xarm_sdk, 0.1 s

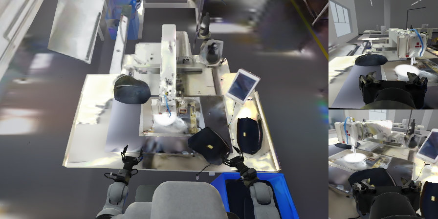R 413 -348 185, 83 35 -43, 42 -90 8, 89. L 414 205 210, 95 -15 -27, -16 -99 0, 89. Camera 48 6 1350, 48 2 -88, 2 -100 -1
right.set_servo_cartesian([413.4, -348.4, 184.9, 169.1, -64.1, 34.8])
right.set_gripper_position(850)
left.set_servo_cartesian([414.0, 205.1, 210.1, 179.2, -74.4, -8.3])
left.set_gripper_position(850)

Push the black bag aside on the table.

right.set_servo_cartesian([429.1, -379.9, 181.5, 160.8, -51.3, 52.4])
